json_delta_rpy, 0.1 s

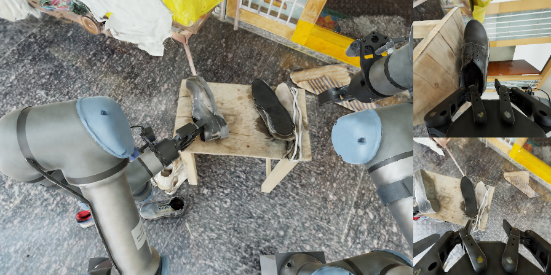R 465 -350 741, 29 4 -96, 15 -99 0, 77. L 466 13 597, 64 -77 -5, -1 -7 100, 44. Camera 134 7 1292, 39 -2 -92, -3 -100 1

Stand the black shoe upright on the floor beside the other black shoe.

{"left": {"position": {"x": -0.5, "y": 0.6, "z": 0.2}}}
